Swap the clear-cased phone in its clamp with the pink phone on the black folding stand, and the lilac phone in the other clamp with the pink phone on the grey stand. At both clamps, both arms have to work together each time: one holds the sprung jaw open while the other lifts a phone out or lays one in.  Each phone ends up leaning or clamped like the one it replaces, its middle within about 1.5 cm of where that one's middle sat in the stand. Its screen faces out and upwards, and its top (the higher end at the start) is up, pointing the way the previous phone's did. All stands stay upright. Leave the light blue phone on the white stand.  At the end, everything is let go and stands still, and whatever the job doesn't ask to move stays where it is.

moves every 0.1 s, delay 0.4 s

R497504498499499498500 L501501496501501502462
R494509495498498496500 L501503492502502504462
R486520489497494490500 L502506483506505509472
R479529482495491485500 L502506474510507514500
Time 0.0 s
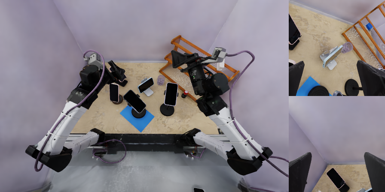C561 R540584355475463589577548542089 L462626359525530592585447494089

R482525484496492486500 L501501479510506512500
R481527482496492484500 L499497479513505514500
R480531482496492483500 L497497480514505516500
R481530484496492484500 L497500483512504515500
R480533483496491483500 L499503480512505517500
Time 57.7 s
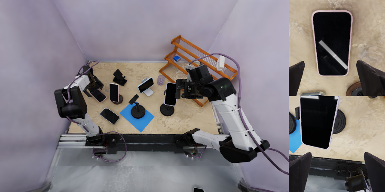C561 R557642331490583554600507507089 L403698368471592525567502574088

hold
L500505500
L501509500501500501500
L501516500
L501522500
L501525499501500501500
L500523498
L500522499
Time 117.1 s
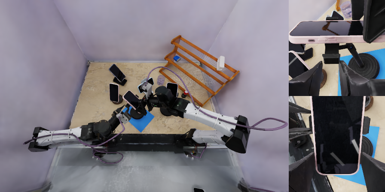C561 R492658322415544529544528586075 L475659320556510582571546446026

R503503505 L499502501
R501505505506506495490 L499502501
R500507504511509491490
R499509505516512488490
R499510506517513486490
R499509507516512487490
R500509507514511488490
R501508506510508491490
R501506506507506494490
R501505505504504496490
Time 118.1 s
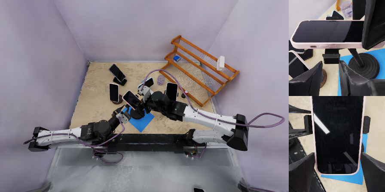C561 R491660322424547545555508583075 L475659320556510582571546446026

R501504505502503498490
R501504505501503498490 L502501501
R501504505501503498490 L503501502
R501504505501503498490 L505501504
R502504505501503498490 L506501505
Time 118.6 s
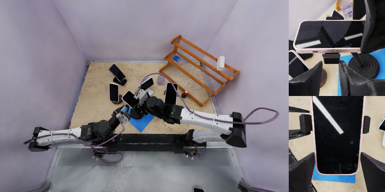C561 R490661322429547553559497581075 L475659320556510582571546446026

R501504503501503498490 L507501506
R500504502501503499490 L508501506
R500503501 L507501505
R500503500 L507500504
R500502499 L505500502
R499502498499501500490 L505501502
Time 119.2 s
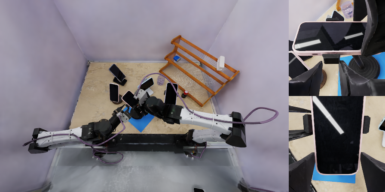C561 R490661322430547553559497581075 L475659321555511583571545446026

R498502498 L505501501
R498502498 L504500501
R498502497 L504501501500501501526
R498502497 L502501500500501501526
R497502496 L502501500500501501524
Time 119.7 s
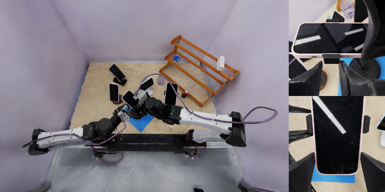C561 R490661323431547555561495579075 L476659322555510583571546447026

R494503492497495501490 L502494499
R491502488497492501490 L502488500501500494500
R490502487496492502490 L502487500501500494500
R491502487496492502490 L502487500501500494500
R491502487496492502490 L502487500501500494500
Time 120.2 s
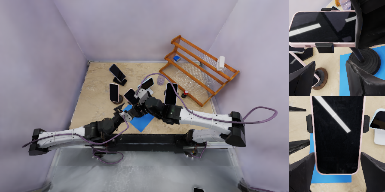C561 R492661326436547561566493575075 L476663322555515582568550446051

R491502487496492502490 L502488500501500494500
R491502488496492502490 L499488496500500495500
R492502488497493502490 L496489492500500497500
R492501489497494502490 L492489488
R494500492497495502490 L490492487
R495500493498496502490 L487496489499497502500
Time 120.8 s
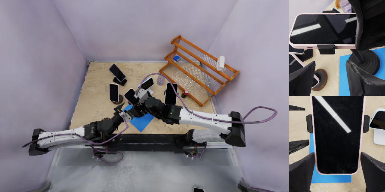C561 R492661325436547561565492575075 L477661322555512582569548446051

R495500494498497502490 L486500492499496503500
R496500494498497501490 L487501494499496504500
R497500495 L488502497499496503500
R497500495 L489500497499496503500
R497500496 L490499496499496503500
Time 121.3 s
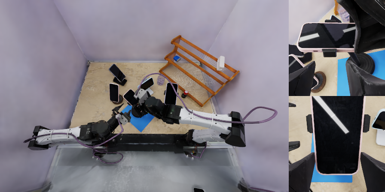C561 R492661325434547558563494577075 L476656317559509580570545444051

R497500496 L490498495499497503500
R497500496 L491499496499497502500
R498500496 L491501499499496503500
R498500496 L492503501499496503500
R498500496 L493503501499497503500
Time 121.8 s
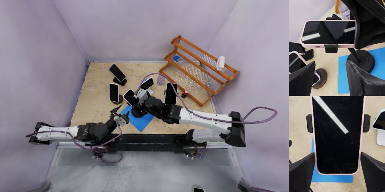C561 R491661325434548558563494577075 L474655315558509581570546445051

R498500497 L495503501499498503500
R498500497 L495503501500498503500
R498500497 L496502501
R499500497 L497502500
R499500498
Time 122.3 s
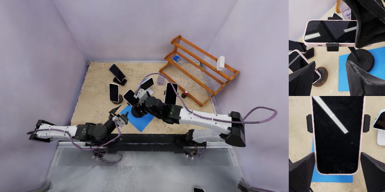C561 R491661324434548558563494577075 L473654315557510582570546445051

hold
hold
hold
hold
hold
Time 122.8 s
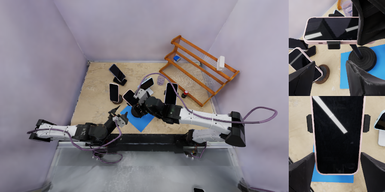C561 R491661324433548556562495578075 L471655315555511583570547447051

R501499500 L499499500497499500538
R501497500 L498499501495499501538
R501497500 L493499501489497503528
R501497501 L490504502485495507500
R501497501501501500515 L485511502480494510500
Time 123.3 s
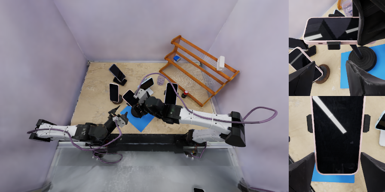C561 R491661324432548556562496578075 L471655315555511583570547447060

R501497502501501500515 L481518502476493511500
R504494500501501500514 L475526503474493510500
R510490503504503499500 L470530504474494508500
R520480504505506499500 L468532509477494501500
R528469503506509500500 L469531513481495495500
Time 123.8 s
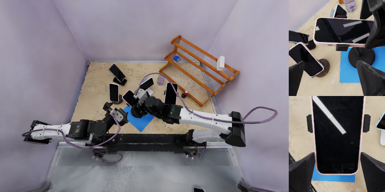C561 R490661322430549553560498580087 L467650316549525584574539445088

R538463511506514501500 L474526517489496489500
R544461519506520501500 L482527520494499488500
R547469527506523499500 L495526520498504489500
R552477534505527496500 L500521524502504488500
R557482538505529495500 L503518527505503487500
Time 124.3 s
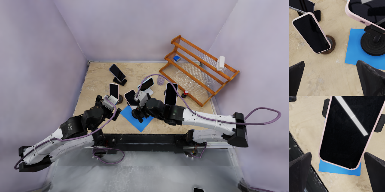C561 R493658315429551548557502582089 L449656324529543585588523458088

R559482540505530495500 L503515529507502487500
R562479541506531495500 L503515532507500488500
R563476539506531495500 L504515535508498488500
R560478537506529494500 L506516534506498489500
R562479537505529493500 L506520532504498491500
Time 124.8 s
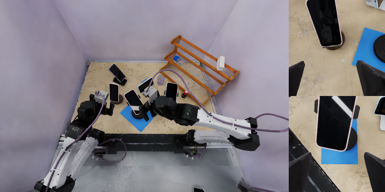C561 R504649318436552556569507572089 L441667332523544587595510470088

R564480536505529492500 L505518530504499493500
R562481534505528492500 L505516526504500494500
R564481532505527492500 L505512521504500496500
R566480530505527491500 L505507517505501497500
R564481529505526491500 L504503513506502497500
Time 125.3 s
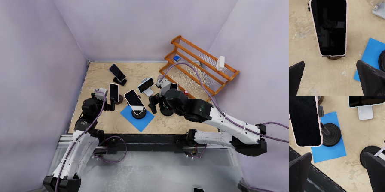C561 R518642325450555567583510554089 L441675342522540589597501475088

R560481527505525491500 L503502509505502498500
R554485523505522491500 L503504504503502498500
R550487521505520490500 L503503502502502499500
R545489520505518490500 L502505501
R540490519505517490500 L502506500
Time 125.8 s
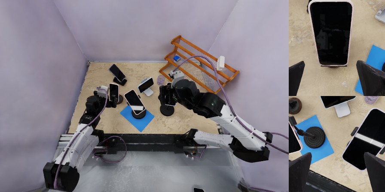C561 R532636331464557574592510537089 L442678347522539589597499477088

R536492518505515491500 L502506500
R533493517504514491500 L502506500
R533493516504514491500 L501504500
R531492516505513491500
R530492515505513491500
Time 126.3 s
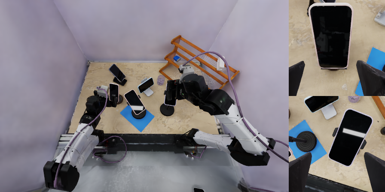C561 R541633334475559577597509524089 L442678348523537590597499476088

R530493515505512491500
R528493514505511491500
R526494514505511491500
R523495512505509491500
R522496512505509492500
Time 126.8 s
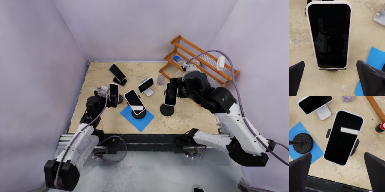C561 R545632335479560577598509519089 L442679348524536590597498475088

R522496512505509492500
R522495512506509492500
R521495511505509492500
R518495510505507492500
R515496508505506493500
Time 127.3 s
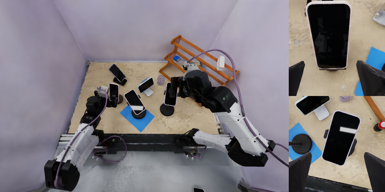C561 R546631336481560577598509517089 L442679348524536590597498475088

R511497506504505495500
R507497504503504497500
R504498503502502499500
R501499501
hold
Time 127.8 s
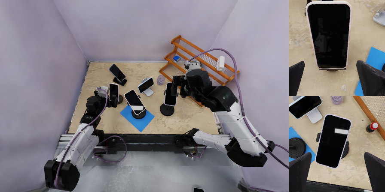C561 R550631338488559580599503512089 L442679348524536590597498475088

R498499500
hold
hold
hold
R492502497500498501500 L501505503
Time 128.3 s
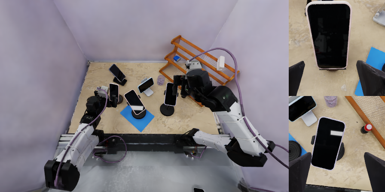C561 R552630339492558581600500510089 L442679348524536590597498475088

R485505494500496501500 L501508507
R472507490502492502500 L503513513500499499500
R462510487503490503500 L504514519
R462511488503491503500 L505508521503499499500
R461509489503492504500 L505500521505499498500
R460507491504492505500 L506493520507499498500
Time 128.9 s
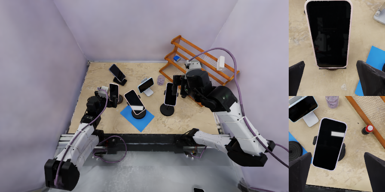C561 R550630338490557582599501512089 L442681348524538589597498475088

R456508490504491505500 L506492519507499498500
R468508494503494504500 L506490516507500498500
R467510493502494503500 L506490513506500498500
R465511491502493502500 L505489511506500498500
R457514486502489501500 L505489511506500498500
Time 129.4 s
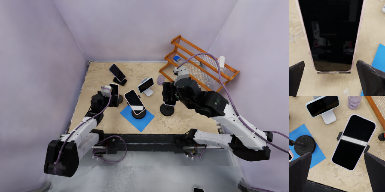C561 R535632333474552581596503528089 L443690353523544587597497476088

R466514489501491500500 L505491509505500498500
R467515489501492500500 L505491508504500498500
R466515488501491500500 L505490506504500498500
R460517483501488499500 L505490506504500498500
R457523482501487497500 L505490506504500498500
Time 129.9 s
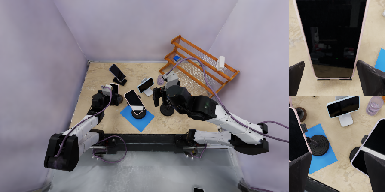C561 R519635328461548578590505542089 L443690356523542588597498476088

R461525483501488496500 L504490506504500498500
R466524485501489497500 L504491505503500498500
R476519489501492497500 L502493504
R481517492500494498500 L502495503
R483517494500495498500 L501496503
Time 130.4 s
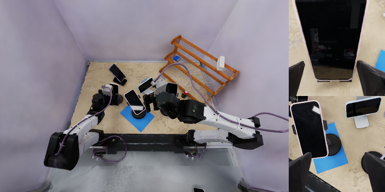C561 R507640323451547574585504553089 L444690356523540588597498475088

R484520494499495497500 L501497502
R486522494499495497500 L500497502
R488520494499496497500 L500496502
R489517493499496497500 L500496502
R489516494499496498500 L500498501
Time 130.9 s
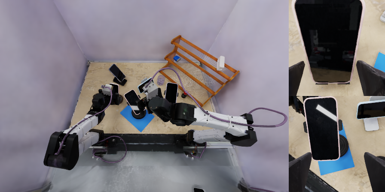C561 R500644321448546572582503557089 L444689357524539589597497476088

R490517495499496497500
R491518495499497497500
R493516495499497497500
R495514495498497497500
R497512494498497497500
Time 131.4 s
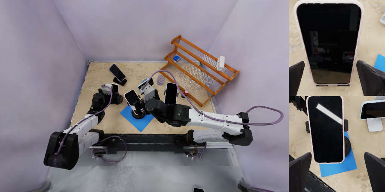C561 R497647321447546571581503558089 L444688357524538589597497476088

R497511494499497497500
R497511494499497497500
R497511494498497497500
R497511495498497497500
R498508496499498498500
